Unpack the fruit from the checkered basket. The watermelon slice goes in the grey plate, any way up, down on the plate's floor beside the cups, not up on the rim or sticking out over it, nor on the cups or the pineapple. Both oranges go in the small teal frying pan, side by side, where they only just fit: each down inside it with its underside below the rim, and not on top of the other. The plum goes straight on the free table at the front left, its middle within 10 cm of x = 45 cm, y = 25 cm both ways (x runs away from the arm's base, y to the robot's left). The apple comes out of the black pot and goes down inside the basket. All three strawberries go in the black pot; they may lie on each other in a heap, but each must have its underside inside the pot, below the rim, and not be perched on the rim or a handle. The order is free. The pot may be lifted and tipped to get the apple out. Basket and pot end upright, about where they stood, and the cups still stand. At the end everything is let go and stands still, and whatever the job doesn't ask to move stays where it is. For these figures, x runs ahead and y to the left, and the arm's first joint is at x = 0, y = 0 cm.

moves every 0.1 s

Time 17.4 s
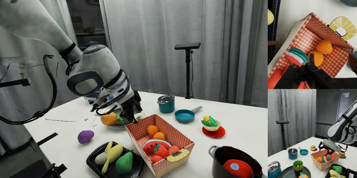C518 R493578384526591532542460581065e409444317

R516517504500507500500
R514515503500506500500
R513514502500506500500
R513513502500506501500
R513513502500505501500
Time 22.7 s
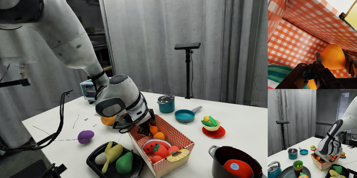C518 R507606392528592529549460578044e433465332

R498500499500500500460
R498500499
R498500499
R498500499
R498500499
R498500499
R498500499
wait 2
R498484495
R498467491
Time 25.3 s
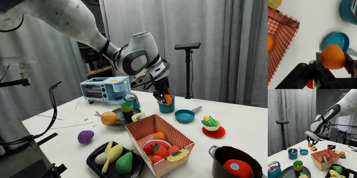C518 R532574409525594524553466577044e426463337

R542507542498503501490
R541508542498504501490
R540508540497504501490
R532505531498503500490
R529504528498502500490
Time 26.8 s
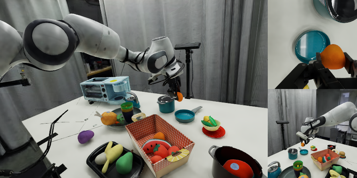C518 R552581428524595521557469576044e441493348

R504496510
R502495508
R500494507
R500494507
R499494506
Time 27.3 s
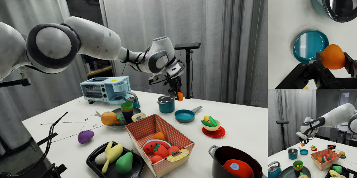C518 R553581429524595520557469576044e441495348

R500495506
R500497505
R499499503
hold
hold
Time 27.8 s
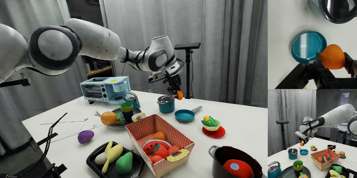C518 R553580431524595519558470576044e441496349

hold
hold
hold
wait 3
R499511497499498501490
R499523495498495501490
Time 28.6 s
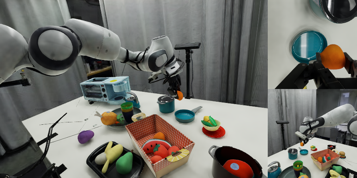C518 R553581430524595519558470576044e441497349

R498537493497493502490
R499546491496491502490
R500547494498492501490
R502542499500494500490
R504534504502496499490
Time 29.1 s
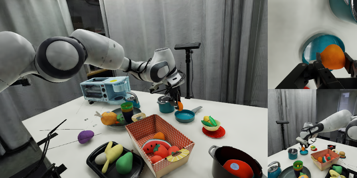C518 R551595427520597515554476581044e443503350

R505524506502497499490
R506519507503497499490
R506514506503497499490
R506513506503497499490
R506512505503497499490
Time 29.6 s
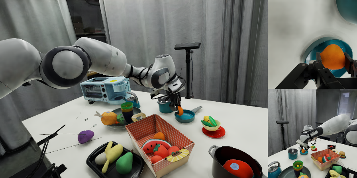C518 R551604427520597514554477581044e444509350

R506509505503497499490
R505508505503498498490
R505508505503498498490
R504508505503498499490
R504507505503498499490
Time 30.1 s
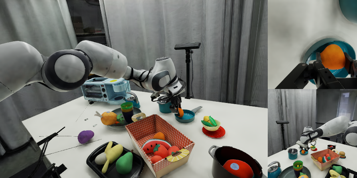C518 R551606427521597514553477581044e444511350

R504506505503498499490
R504504505503498499490
R504504505503498499490
R504503505503498499490
R504503504503498499490
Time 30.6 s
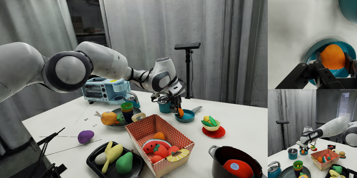C518 R551607427521597515553476581044e444512350

R503503503502498499514
R502502502501498500514
R501502501500499500514
R500501501500499500508
hold
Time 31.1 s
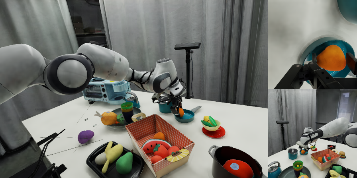C518 R552608428521596517552474582058e445513349

hold
hold
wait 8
R496485496
R492470494
R485453487497493501500
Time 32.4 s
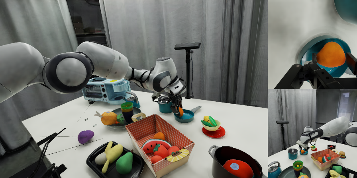C518 R553604428522596518550473582058e445510349

R477440481494485501500
R466436474491479502500
R457437468489477503500
R449442462489476504500
R445447457489475504500
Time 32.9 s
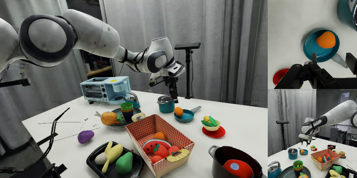C518 R547581423519597514526481595058e440488345

R441452453489475503505
R440455450489475503505
R441463450490477503505
R444469452491479503500
R450476455492482503500
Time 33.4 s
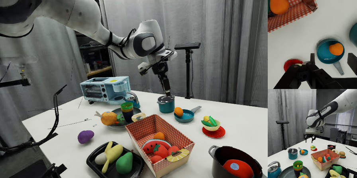C518 R533566411515599508499492600063e430467338

R452483455493483502500
R454487455493483502500
R456490456494484501500
R458500456494484501500
R461509456494483501500
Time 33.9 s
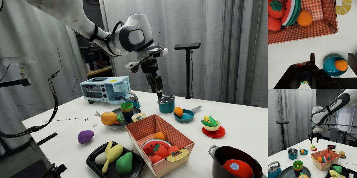C518 R519561399512599501477502597063e421455329

R465515459495484500500
R474527465496484500500
R481534470496484499500
R487536476496484499500
R492528483498489499500
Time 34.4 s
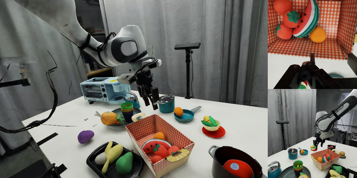C518 R509572387511599495455510588063e418451326

R497524489499491499500
R502522493499492499500
R504522494499492499500
R505521495499493499500
R505519496500495499500
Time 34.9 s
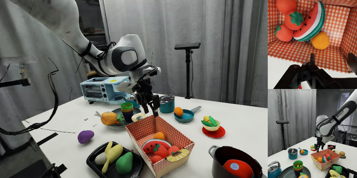C518 R508579384512599493446513583063e420452327

R505516497500496499500
R505514497500497499500
R505512497500497499500
R505512497500497499500
R505511498501497499500
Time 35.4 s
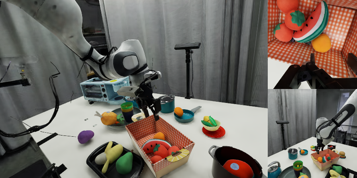C518 R508583384512599491441514579063e421454328

R505509498
R505506499
R505504498
R505503499
R505502499
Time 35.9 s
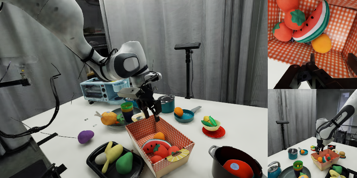C518 R508585384512599491439514578063e422455328

R504502499
R503503498
R502503498
R500502499
hold
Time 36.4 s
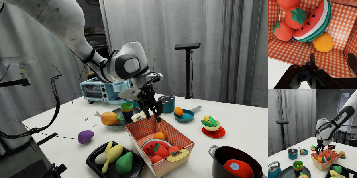C518 R509586383513599493440514579063e423455328

hold
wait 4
R502514497500499499500
R504528495501498498500
R504534494501498498500
R506541494
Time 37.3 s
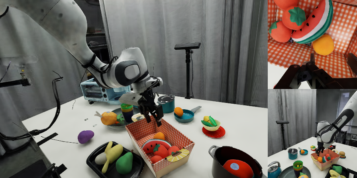C518 R509590383515599494439514578063e424456329

R507539496
R509535498
R509529499
R510523500
R511518501
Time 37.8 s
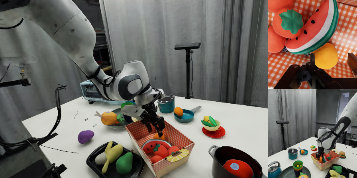C518 R509604381514599495438513577063e430462332

R512515501
R512513501
R511510501
R511509500
R510510500
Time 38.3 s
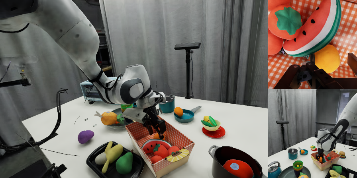C518 R510607381514599495438513577063e432465333

R510510500
R510509499
R509509499
R509507499
R508506499
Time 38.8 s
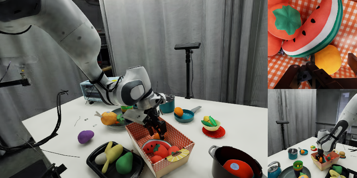C518 R511609381515599495438513577063e433466334

R508505499
R508504499
R508504499
R507504499
R505503499499500500460
R502501500499500500460
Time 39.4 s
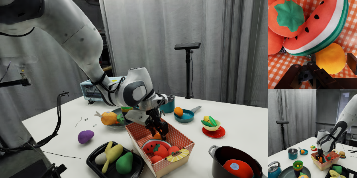C518 R513610381515599495438514577056e434467334

R500500500500500500460
R497499501500500500460
R497499501500500500460
R497499501500500500460
R497499501500500500460
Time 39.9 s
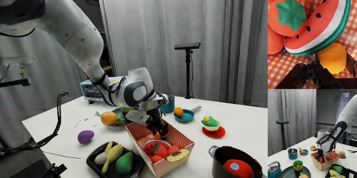C518 R513610381515599494438514577049e434467334

R497499501
R497499501
R498499500
R498499500
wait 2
R499499499
R499499498
R499499498
R499499498
R497482499
R495464500
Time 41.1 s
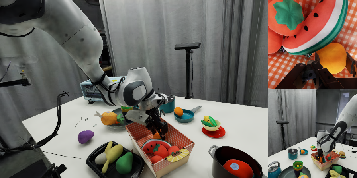C518 R513609382516599495438514577049e433466334

R494444501501504500490
R492429501503509501490
R493421503506515501490
R493421506509520501490
R499425511511523502490
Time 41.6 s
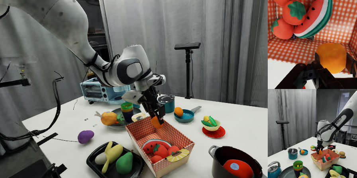C518 R514585384517598497451511586049e424456328

R504430515512524502490
R515439522512525502490
R526445528512525502490
R534458532511523502490
R538469533510521502490
